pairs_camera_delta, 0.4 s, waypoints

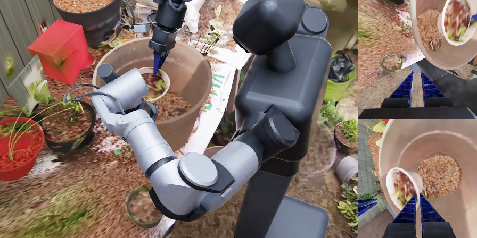R -76 -159 1320, -34 84 43, 36 -31 88, 11. L -88 39 1142, 12 31 94, 59 -79 18, 23. Camera 1269, -1 -60 -80

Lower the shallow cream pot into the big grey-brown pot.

R: position x=-21 y=+63 z=+44 rotation rx=+0.0 ry=-4.5 rz=-6.4 grip=-11 | L: position x=+0 y=+0 z=+0 rotation rx=+0.0 ry=+0.1 rz=+0.1 grip=-1
